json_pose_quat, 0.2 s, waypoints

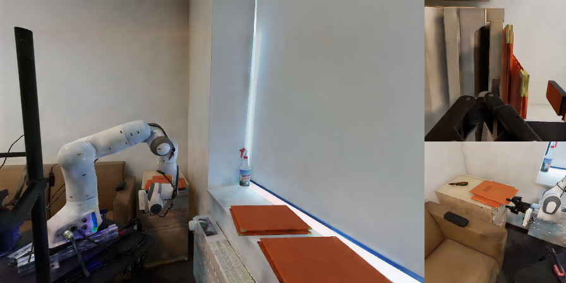R 561 202 11, 62 79 1, 0 -1 100, 55. Camera -348 -858 546, 86 50 -11, 51 -86 3
{"arm": {"position": [0.561, 0.202, 0.011], "rotation": [0.230, 0.232, 0.666, 0.671], "gripper": 0.055}}

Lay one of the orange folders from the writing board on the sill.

{"arm": {"rotation": [0.231, 0.233, 0.665, 0.671], "gripper": 0.015}}
